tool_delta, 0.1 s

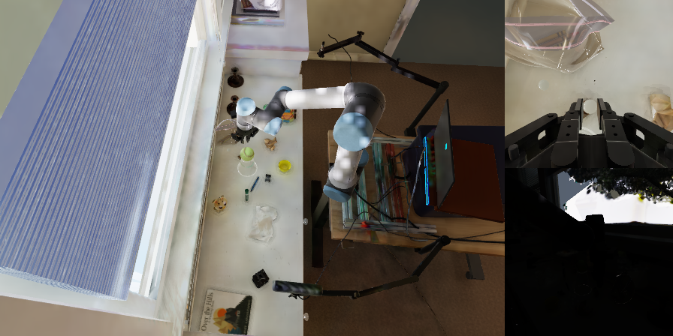R -36 1320 832, -3 100 8, 94 0 34, 17. Camera 1404, 0 89 46, 100 0 0

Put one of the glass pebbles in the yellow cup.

R441575459499496500483
